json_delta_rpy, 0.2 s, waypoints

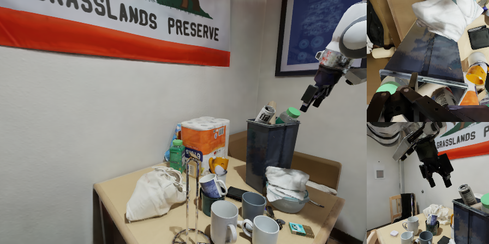R 501 -232 439, 34 -18 -92, 14 98 -14, 88. Camera 268 577 526, 77 -61 -20, -62 -78 1

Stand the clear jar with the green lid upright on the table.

{"arm": {"position": {"x": 11.1, "y": -34.3, "z": 20.0}, "rotation": {"roll": 2.1, "pitch": -7.1, "yaw": -4.1}}}
